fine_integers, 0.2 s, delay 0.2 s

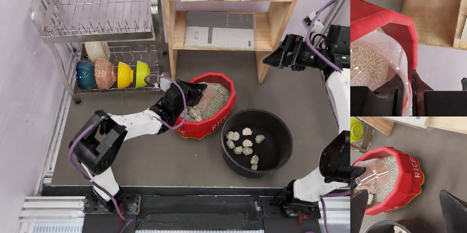R 421 -245 275, 66 61 -43, 36 -77 -53, 85. L 397 -16 158, 86 -40 -32, 23 -26 94, 6. Camera -160 36 950, 48 5 -88, 3 -100 -4
42063,-24482,27542,-21995,-1287,-10734,8480,39698,-1641,15825,17481,9475,8462,575

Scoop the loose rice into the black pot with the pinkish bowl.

42044,-24472,27552,-21992,-1288,-10732,8480,36562,1773,12704,18501,11555,9840,0
